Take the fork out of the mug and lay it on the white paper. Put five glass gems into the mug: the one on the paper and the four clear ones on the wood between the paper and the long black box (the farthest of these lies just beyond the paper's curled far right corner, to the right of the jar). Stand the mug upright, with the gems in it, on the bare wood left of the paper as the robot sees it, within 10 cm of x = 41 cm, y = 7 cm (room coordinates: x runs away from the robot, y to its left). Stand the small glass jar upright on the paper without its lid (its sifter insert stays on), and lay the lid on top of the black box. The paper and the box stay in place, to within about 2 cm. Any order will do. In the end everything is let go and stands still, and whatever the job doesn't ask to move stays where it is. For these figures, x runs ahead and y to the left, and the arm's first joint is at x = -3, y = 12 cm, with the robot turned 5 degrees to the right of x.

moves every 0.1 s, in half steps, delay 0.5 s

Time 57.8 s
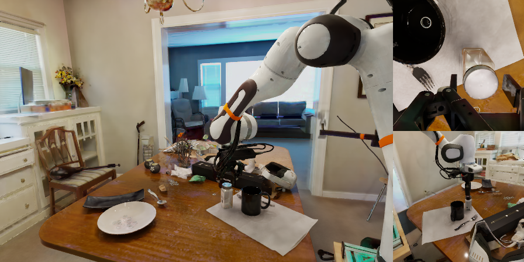C511 R533609474500600502404501472060e582478387

R501502498500500500460
R501502498500500500460
hold
hold
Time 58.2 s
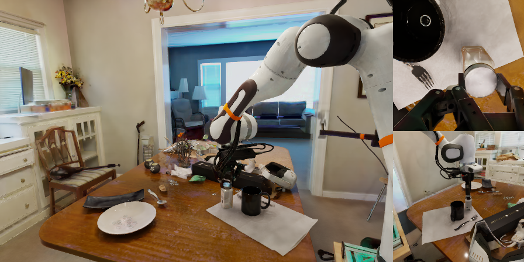C511 R533609475500600502404501472042e582478387

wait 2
R502476501
R503450503
R513446525500510500490
R523448546498518499490
R534460566498524499490
R537474578496526498490
R537486584496526500490
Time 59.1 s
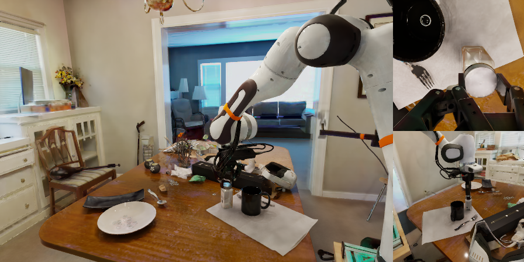C511 R533609475500600503404501471042e582478387

R533496587494526499490
R528504589493528501490
R525510590495528502490
R524512589495528502490
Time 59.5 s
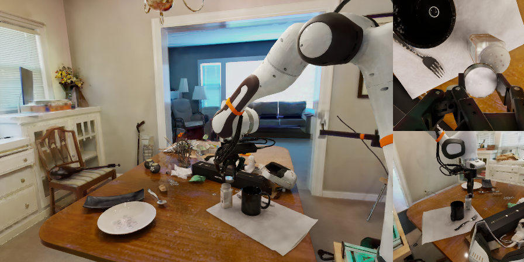C511 R537603481500600505402501479042e583478387

R524516589495528502490
R522516589495528502490
R521518590494528504490
R523518591494528504490
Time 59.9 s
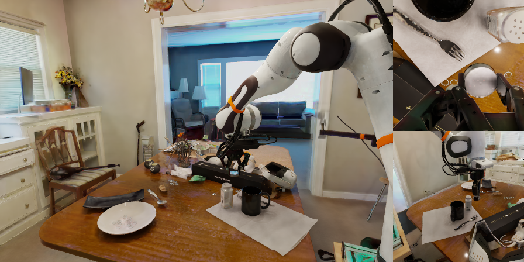C511 R545603494501600505400502494042e582482393

R523518591494528504490
R522518589494526504490
R517516580494524504490
R511514568494520504490
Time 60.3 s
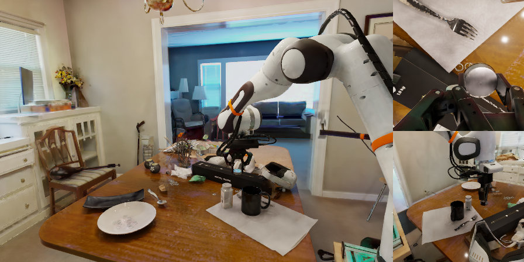C511 R550605505502600505400502506042e581487399

R504518554494518504490
R500518544494514504490
R497518536494512504490
R496516529496510505490
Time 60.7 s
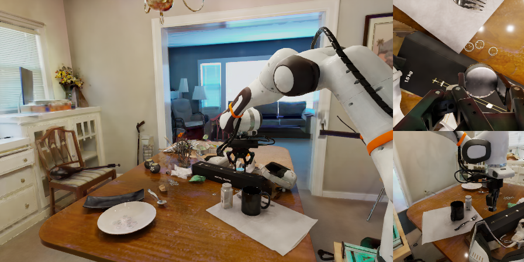C511 R556608516503600505402502520042e580494406

R493514521496506505490
R492514514496504505490
R491514511496504505490
R489514510495504506490
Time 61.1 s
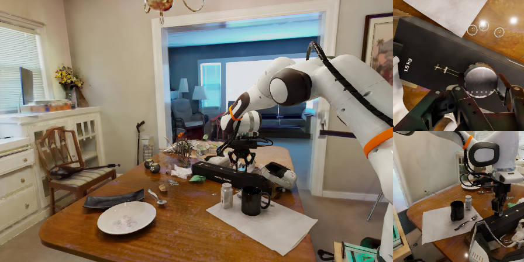C511 R559611523503600504404502527042e579500411

R489512510495502506490
R491508511497502507490
R491504509498502505490
R491504509496502505490
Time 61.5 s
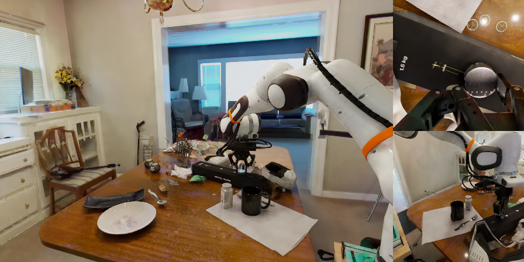C511 R559614525504600504405503530042e579503413

R491504509496502505490
R491504509496502505490
R492504507496502505490
R493504506496502505490
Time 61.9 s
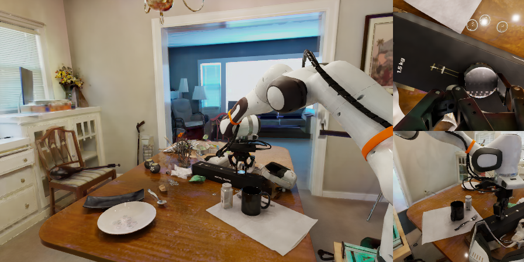C511 R559615526504600504405503530042e578504414

R494504504
R495504502
R494504499
R496504498
R497504497
R497502497
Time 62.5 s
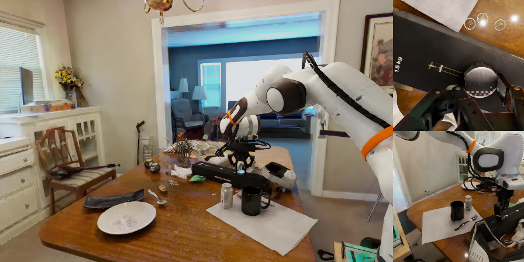C511 R559616527503600502405502532042e579505415

R497502497500498500519
R497502497500498500519
R497502497500498500519
R501500498500498500513
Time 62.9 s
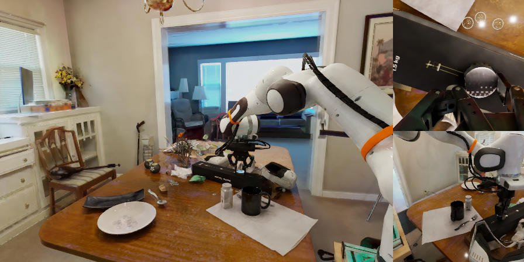C511 R559616527502600502405501532042e579506416

R502494501
R504492502
R504492502
R504492502
